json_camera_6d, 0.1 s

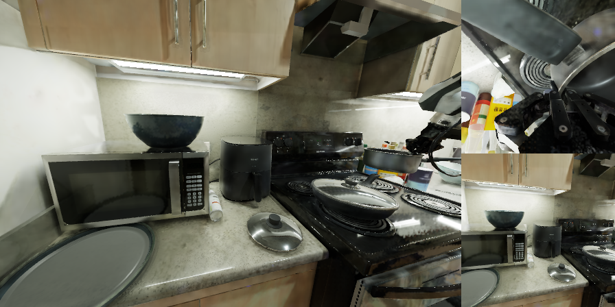R 852 16 687, -7 80 60, -98 -18 13, 7. Camera 335, 3 -98 -21
{"arm": {"position": [0.852, 0.016, 0.687], "rotation": [-0.208, 0.574, -0.792, -0.976, -0.177, 0.128], "gripper": 0.007}}

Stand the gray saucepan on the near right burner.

{"arm": {"position": [0.879, 0.019, 0.664], "rotation": [-0.240, 0.577, -0.781, -0.970, -0.179, 0.165], "gripper": 0.000}}
